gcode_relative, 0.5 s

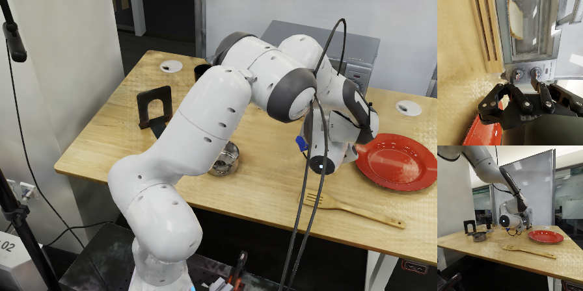R 740 -257 128, 98 -1 -18, 17 -10 98, 52. Camera -472 -346 1034, 67 29 -68, 40 -92 0

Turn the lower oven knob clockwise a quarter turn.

G91 G1 X14.5 Y-0.2 Z-2.4 A0.0 B0.0 C0.0 S52.3
